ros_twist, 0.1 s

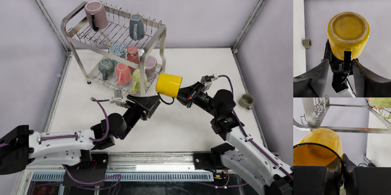R 236 -98 266, 66 75 -1, 3 -4 -100, 4. L 184 -23 287, 80 -59 7, -8 2 100, 44. Camera -126 2 848, 50 2 -87, 0 -100 -2

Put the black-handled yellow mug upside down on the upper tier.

right_twist: {linear: {x: 0.000, y: 0.000, z: 0.000}, angular: {x: 0.00, y: 0.00, z: 0.00}}
right_gripper: {position: 0.000}
left_twist: {linear: {x: 0.012, y: -0.024, z: -0.006}, angular: {x: 0.04, y: 0.00, z: 0.00}}
left_gripper: {position: 0.045}
